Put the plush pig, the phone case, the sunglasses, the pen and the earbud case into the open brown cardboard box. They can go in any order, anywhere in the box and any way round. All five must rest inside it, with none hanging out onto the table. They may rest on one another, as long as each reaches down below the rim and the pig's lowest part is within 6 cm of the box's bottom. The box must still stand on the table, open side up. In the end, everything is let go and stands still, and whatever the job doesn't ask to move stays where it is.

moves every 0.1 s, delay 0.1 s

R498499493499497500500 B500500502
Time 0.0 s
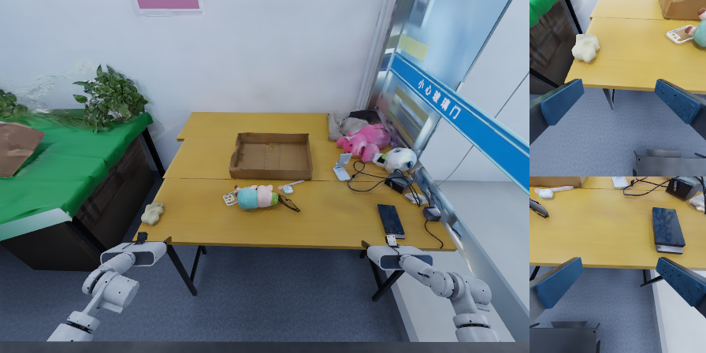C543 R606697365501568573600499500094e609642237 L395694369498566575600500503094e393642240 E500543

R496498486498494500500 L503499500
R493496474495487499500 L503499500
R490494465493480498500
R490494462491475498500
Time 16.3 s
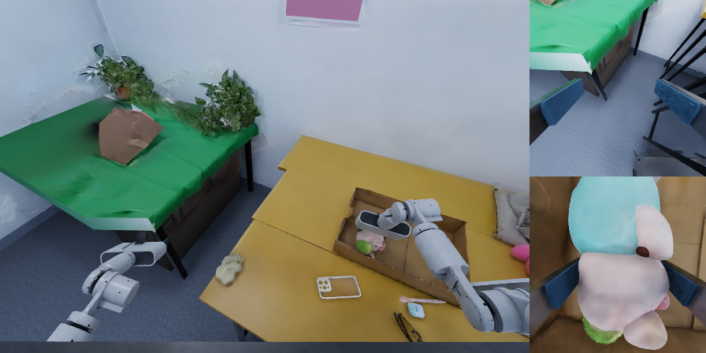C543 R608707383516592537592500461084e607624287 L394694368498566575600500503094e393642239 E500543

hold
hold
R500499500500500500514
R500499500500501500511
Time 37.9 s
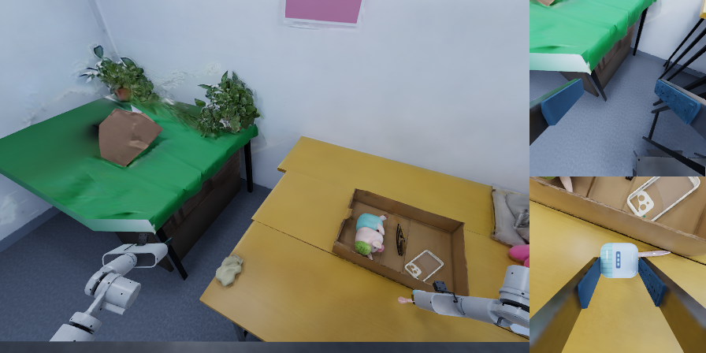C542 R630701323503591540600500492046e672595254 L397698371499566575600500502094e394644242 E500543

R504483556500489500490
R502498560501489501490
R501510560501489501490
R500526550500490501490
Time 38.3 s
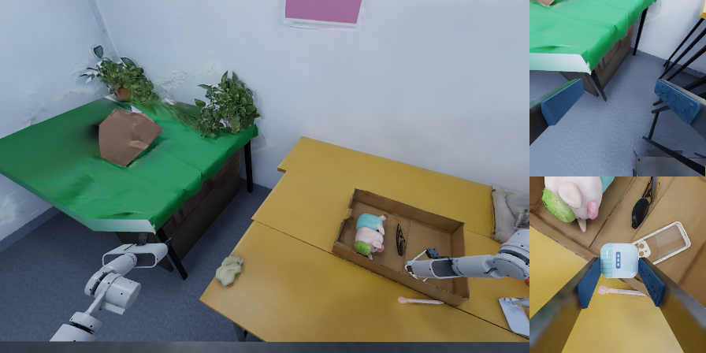C542 R633700347496592540599499511046e668595263 L397698371499566575600499502094e394644242 E500543

R501540541500492501490
R497541525500495501490
R497537512
R499526504
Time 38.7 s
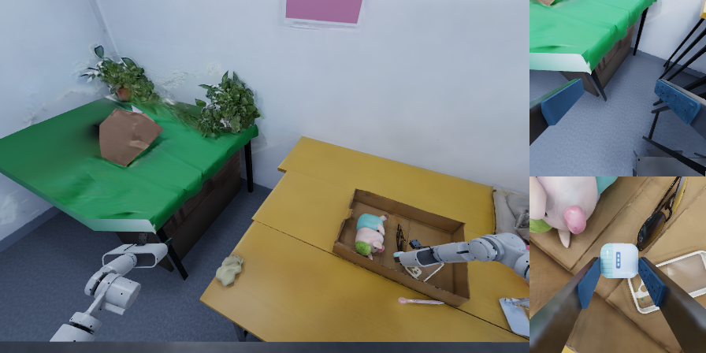C542 R633716359492591540598500521046e658605271 L397698371499566575600499502094e394644242 E500543

R498516501
R499507501
hold
hold
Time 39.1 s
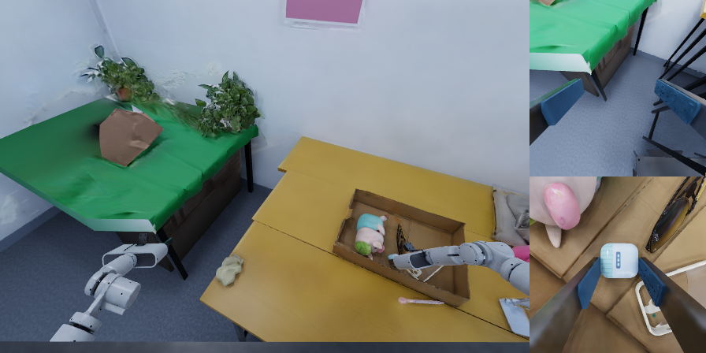C542 R632721359491591539598500520046e654609272 L397698371499566575600499502094e394644242 E500543

hold
R501499500500499500528
R500499500500499500528
R500499500500500500523
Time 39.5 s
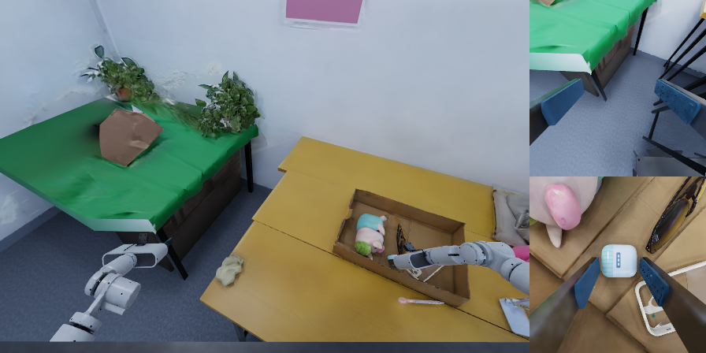C542 R632720360491591540598500521063e655609272 L397698371499566575600499502094e394644242 E500543

R500499500500500500509
R500491499500503500500
R500483499500505500500
R502477498500514500500
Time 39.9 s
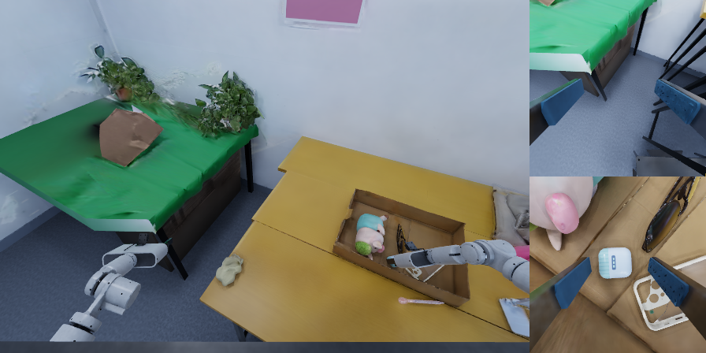C542 R632717360493591540599501515073e656608272 L397698371499566575600499502094e394644242 E500543

R503475494500523500500
R503477492500523498500
R503479491500524499500
R501482489500524500500
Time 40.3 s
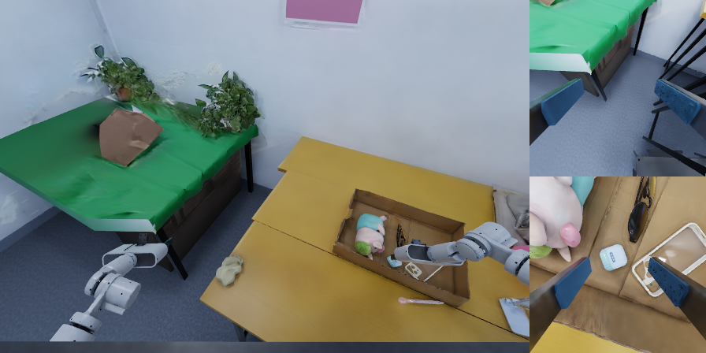C542 R633708356508592539597501477073e658605271 L397698371499566575600499502094e394644242 E500543

R503485488500524499500
R503488486499525499500
R501489485499526499500
R501490483500527500500e486515502
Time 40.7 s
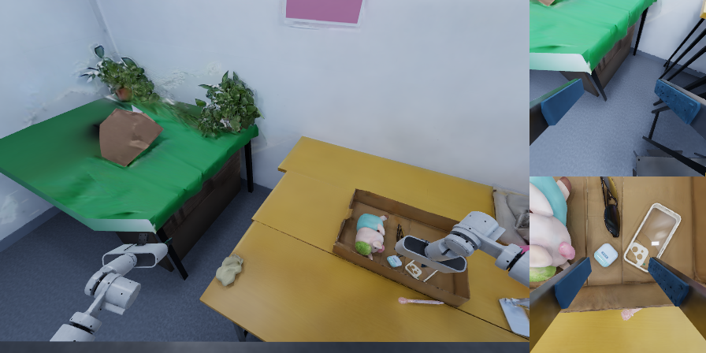C542 R635702350524592532580500440073e655608273 L397698371499566575600499502094e394644242 E500543

R501491482500527500500e485516501
R501494479499529500500
R500494478499530500500
R500495476500531500500
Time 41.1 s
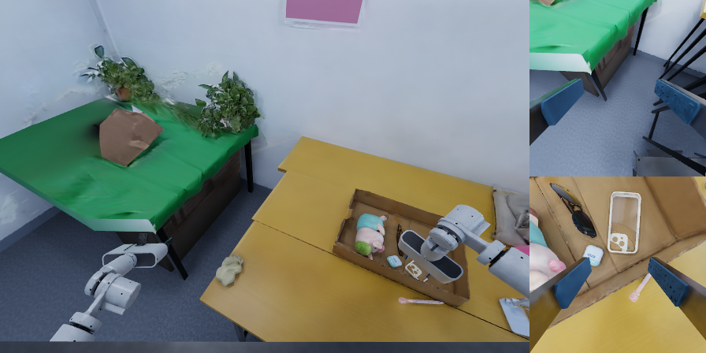C542 R635698341535592518545500411073e649614275 L397698371499566575600499502094e394644242 E500543

R501497473500532500500
R501499470499529500500
R500499469499527500500
R501500473499515500500e497510489
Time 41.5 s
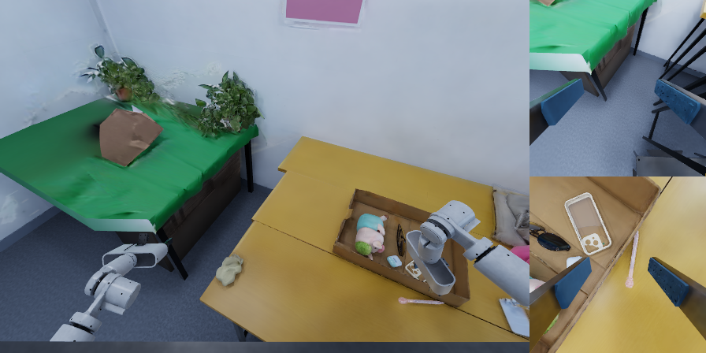C542 R635697328540592500500500400073e645618275 L397698371499566575600499502094e394644242 E500543

R501501478500503500500e504507484
R500501488
R501500497
hold
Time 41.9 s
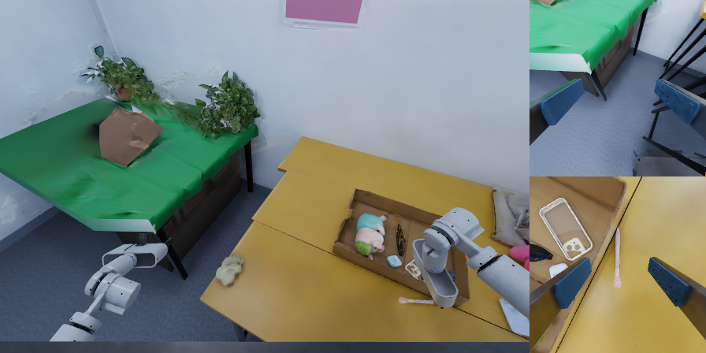C542 R635698322540592498497499400073e645620271 L397698371499566575600499502094e394644242 E500543

hold
hold
R500506500500500500460
R499513500500500500460
R499524501499500500471
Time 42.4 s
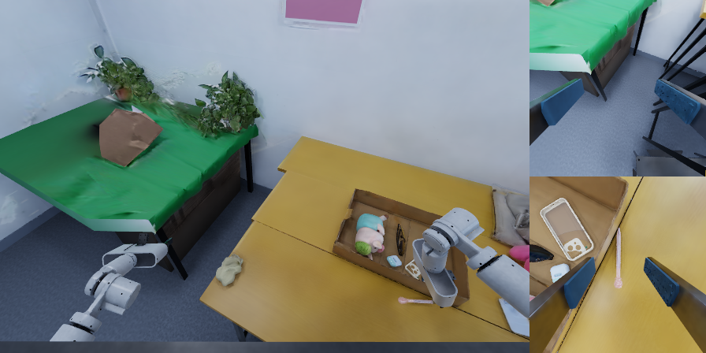C542 R635700323540592499497500400049e643621271 L397698371499566575600499502094e394644242 E500543

R499533501499500500484
R498537501500500500495
R499538500
R499531500
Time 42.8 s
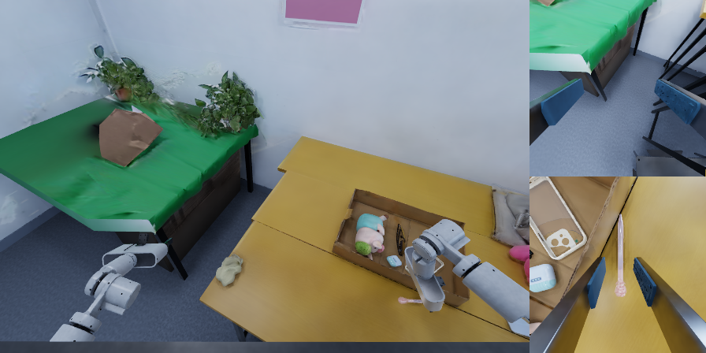C542 R635716324540592498496500400035e638625270 L397698371499566575600499502094e394644242 E500543

R499523500
R499515500
R499510500
R499504501e494504498
